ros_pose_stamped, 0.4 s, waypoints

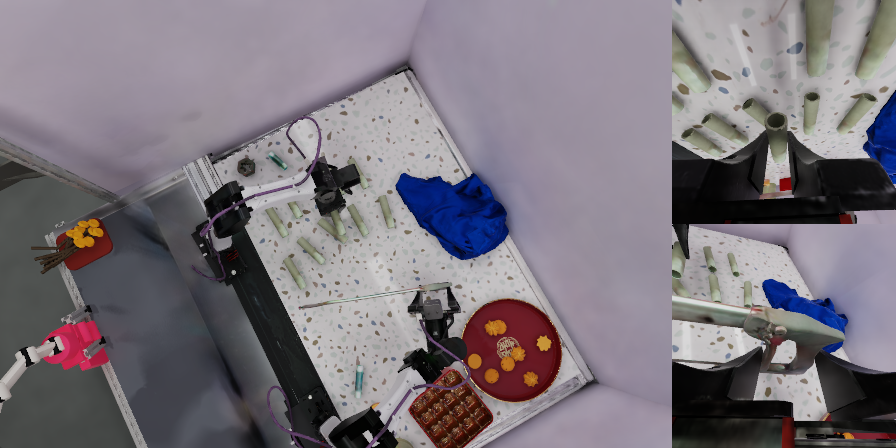R 461 -135 169, 49 85 -17, 84 -41 35, 72. L 352 209 82, 6 -1 -100, 98 -18 6, 25. Camera 219 -13 1434, 9 13 -99, 84 -54 0
right_pose: {position: {x: 0.4609, y: -0.1349, z: 0.1691}, orientation: {x: -0.585, y: -0.496, z: -0.604, w: 0.217}}
right_gripper: {position: 0.0723}
left_pose: {position: {x: 0.3522, y: 0.2094, z: 0.0820}, orientation: {x: 0.768, y: 0.640, z: 0.019, w: 0.020}}
left_gripper: {position: 0.0254}

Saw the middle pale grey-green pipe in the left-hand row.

right_pose: {position: {x: 0.4609, y: -0.1348, z: 0.1692}, orientation: {x: -0.584, y: -0.496, z: -0.605, w: 0.217}}
right_gripper: {position: 0.0304}
left_pose: {position: {x: 0.3650, y: 0.1349, z: 0.0875}, orientation: {x: 0.787, y: 0.616, z: 0.028, w: 0.041}}
left_gripper: {position: 0.0000}
